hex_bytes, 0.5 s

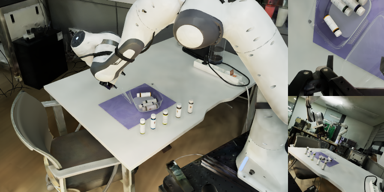R -114 644 1037, 35 80 48, -50 59 -63, 69. Camera 836, 0 58 82, 100 0 0

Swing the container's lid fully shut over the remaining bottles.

91E6388D04368F9A3534B
